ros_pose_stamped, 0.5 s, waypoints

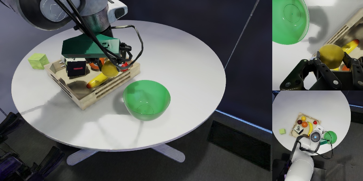R 566 -132 122, 22 3 -97, -44 89 -8, 58. Camera 246 -438 444, 60 38 -70, 54 -84 1
pose: {position: {x: 0.5660, y: -0.1324, z: 0.1220}, orientation: {x: -0.229, y: 0.967, z: -0.013, w: 0.112}}
gripper: {position: 0.0578}

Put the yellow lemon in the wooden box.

pose: {position: {x: 0.5460, y: 0.0037, z: 0.0778}, orientation: {x: -0.576, y: 0.817, z: -0.003, w: 0.004}}
gripper: {position: 0.0180}
